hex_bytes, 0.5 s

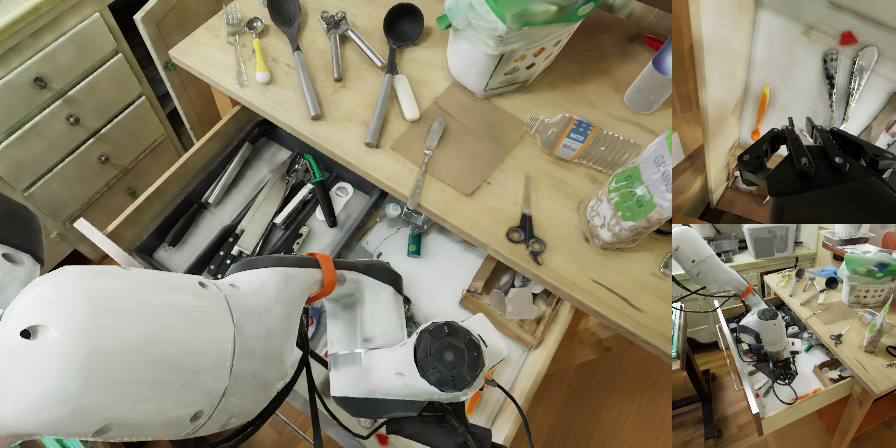R 173 775 107, 19 98 9, -95 16 28, 23. Camera 850, 0 89 45, 100 0 0

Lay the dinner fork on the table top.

80B94E7F26E68476DCC63
